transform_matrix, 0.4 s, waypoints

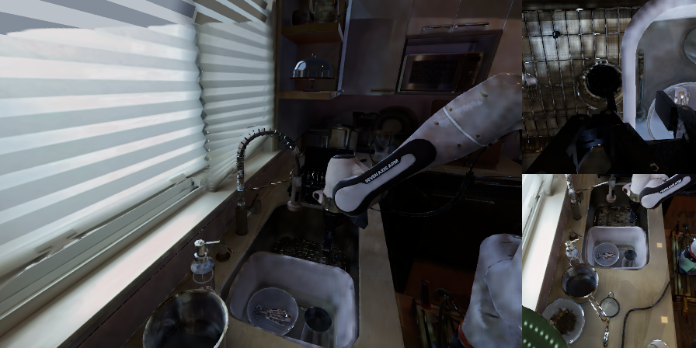R 390 -174 286, 3 2 -100, -5 100 2, 44. Camera 322 528 836, 40 -84 -37, -90 -43 0
matrix: -0.998 -0.050 0.027 0.390 -0.049 0.999 0.019 -0.174 -0.028 0.018 -0.999 0.286; gripper: 0.044

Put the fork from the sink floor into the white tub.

matrix: -0.988 -0.139 -0.068 0.407 -0.139 0.990 -0.010 -0.331 0.069 0.000 -0.998 0.262
